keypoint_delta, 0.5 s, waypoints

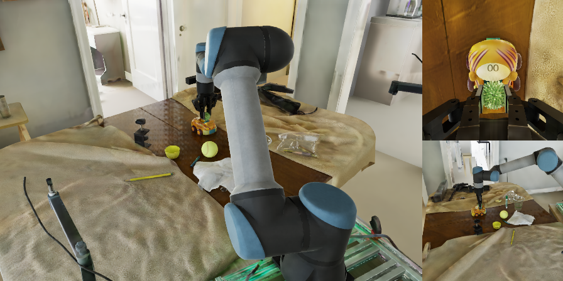R -24 565 1235, 0 100 1, 76 -1 64, 25. Camera 652, 0 49 87, 100 0 0

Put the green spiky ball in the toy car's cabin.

R501475489461500467538500532
